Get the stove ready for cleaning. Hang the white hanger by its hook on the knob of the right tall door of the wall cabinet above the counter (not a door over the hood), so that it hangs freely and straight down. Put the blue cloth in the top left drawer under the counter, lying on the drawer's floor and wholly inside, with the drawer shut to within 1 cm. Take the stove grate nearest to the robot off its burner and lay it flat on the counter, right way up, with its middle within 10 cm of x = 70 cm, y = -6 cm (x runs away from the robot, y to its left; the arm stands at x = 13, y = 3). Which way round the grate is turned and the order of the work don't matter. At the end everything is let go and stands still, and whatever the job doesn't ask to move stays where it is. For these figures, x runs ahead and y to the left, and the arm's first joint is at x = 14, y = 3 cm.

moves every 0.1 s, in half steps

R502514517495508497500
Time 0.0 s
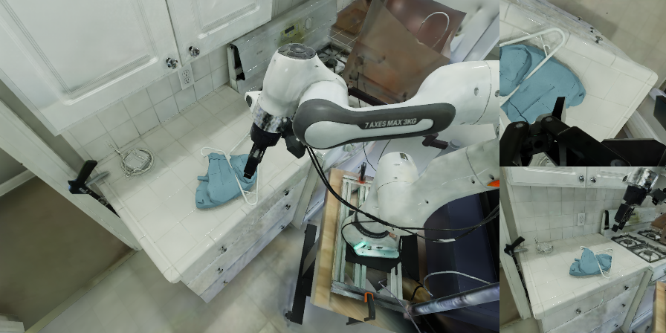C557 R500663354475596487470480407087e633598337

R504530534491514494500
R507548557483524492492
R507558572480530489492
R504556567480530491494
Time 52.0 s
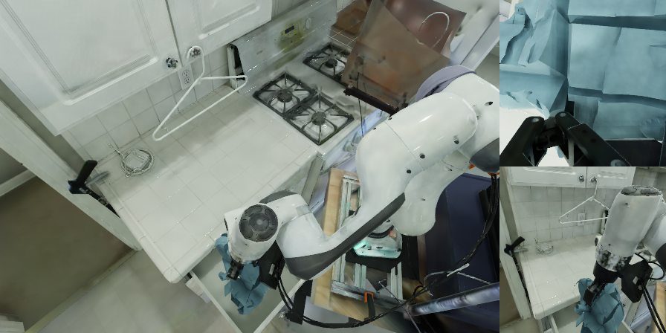C557 R491707301485599506461500408069e601594338

R514576475
R510580486
R508592492503500503490
R510574494
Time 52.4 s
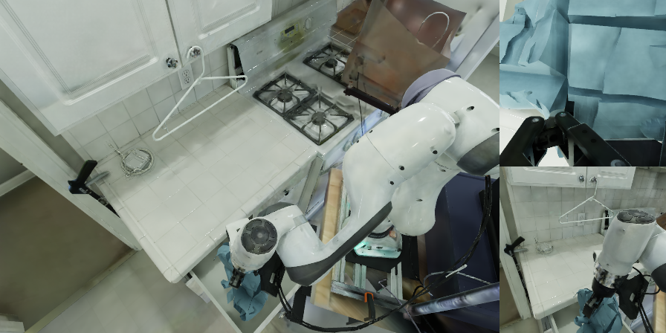C557 R491719298486599505463499407069e594595336

R509580496
R507582498
R506592499503500505490
R506574501
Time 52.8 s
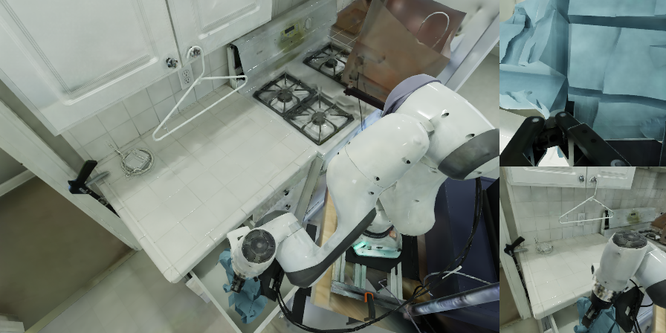C557 R491730297486599506463500407069e586597335

R505580503
R503582503
R503592503
R505574503
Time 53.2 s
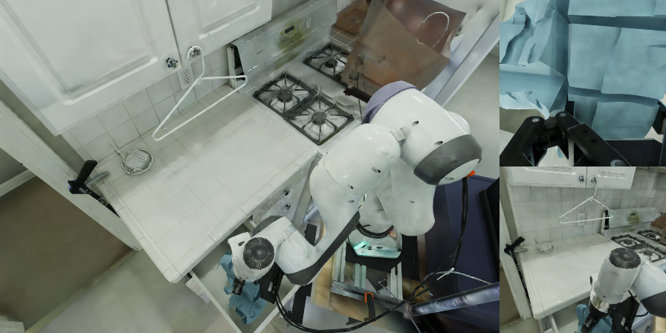C557 R491742298485599506463500407069e577600334

R501578504
R495580505
R491570502
R483574504
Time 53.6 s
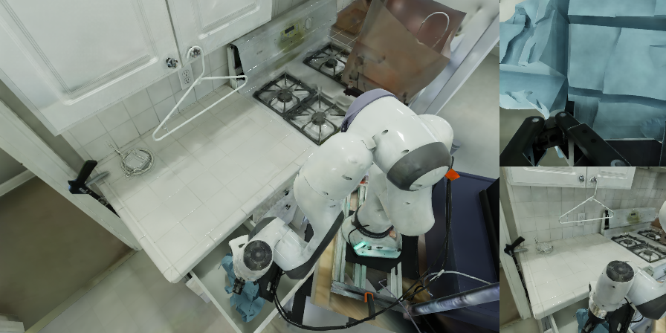C557 R491753300485599506463500407069e567604334

R472574505
R463572509
R460568511
R468554505
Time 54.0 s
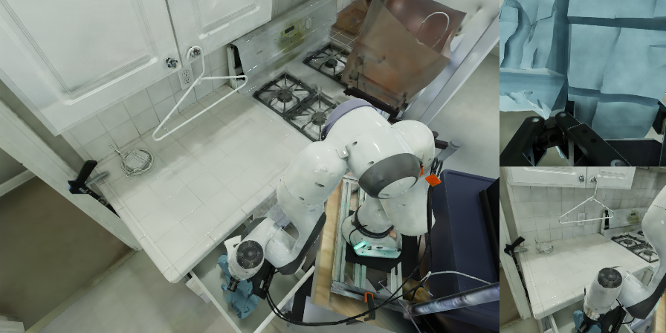C557 R486763303485599506463500407069e558610333

R475546502
R480538497
R484532496
R489522493
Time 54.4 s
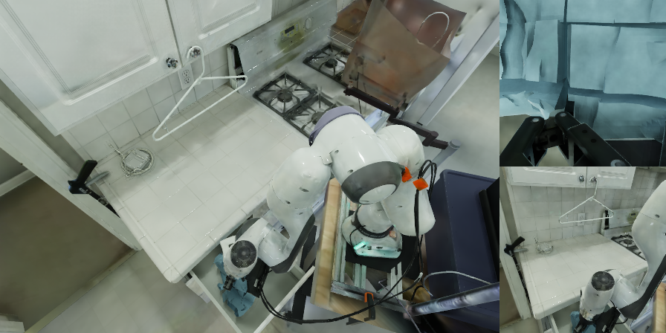C557 R482769305486599506463501407069e552615333

R494518492
R496516491
R498516491
R498518493
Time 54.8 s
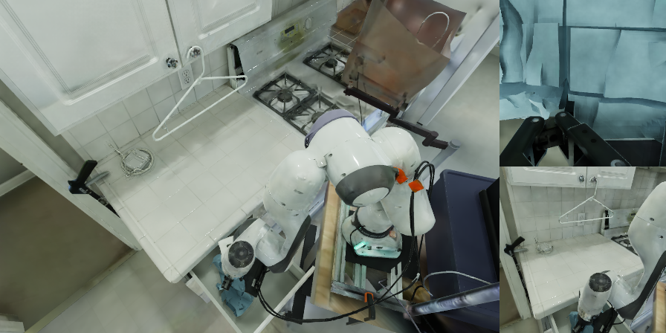C557 R480771306485599506463501407069e550617333

R498520493
R500520492
R504516491
R507512489
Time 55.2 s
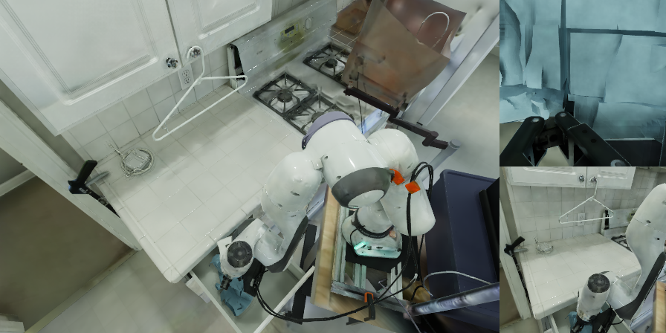C557 R479772306485599506463500407069e549618332

R509510490
R509510490
R509508490
R509508490
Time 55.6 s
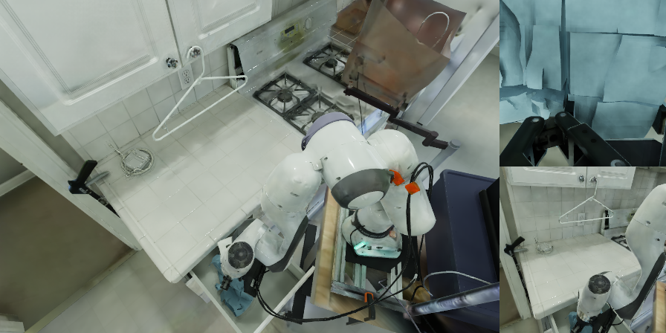C557 R479773306484598507463500407069e549619332

R508508492
R508506494
R507504498
R504504499
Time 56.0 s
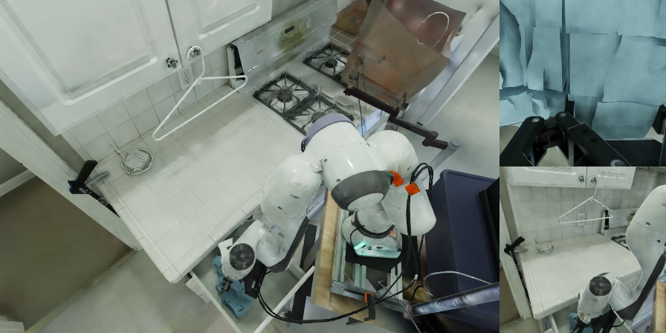C557 R480773305484598506463500407069e549619331

R504502501
R504502501
R504502501
R504502501
